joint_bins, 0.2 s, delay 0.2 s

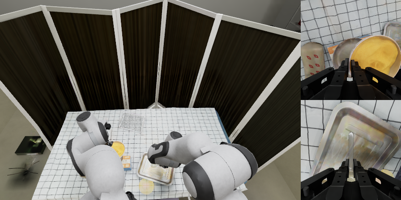R joints 17 -2 5 -163 31 159 27, 331 -115 74, -5 17 -98, -98 -18 2, 8. L joints 48 -37 -47 -156 -43 121 0, 368 229 219, 3 -16 -99, -21 -97 15, 5. Camera -102 -3 1133, 69 -3 -72, -1 -100 3

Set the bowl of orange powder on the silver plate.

127 137 131 131 140 133 116 1 125 135 127 125 129 138 126 0
